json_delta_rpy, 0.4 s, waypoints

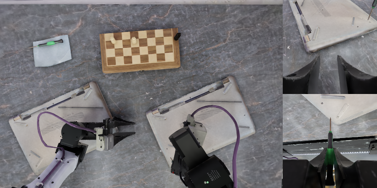R 205 -108 110, -18 11 -98, -26 -96 -7, 12. L 313 37 57, -1 -100 -5, -100 1 1, 29. Camera 457 5 739, -3 0 -100, 0 -100 0

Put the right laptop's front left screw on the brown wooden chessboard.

{"right": {"position": {"x": -11.5, "y": -8.3, "z": -5.5}, "rotation": {"roll": -2.7, "pitch": 3.2, "yaw": -0.2}, "grip": 0.00}, "left": {"position": {"x": 1.6, "y": 0.1, "z": -0.3}, "rotation": {"roll": 0.1, "pitch": 0.0, "yaw": 0.5}, "grip": 0.34}}
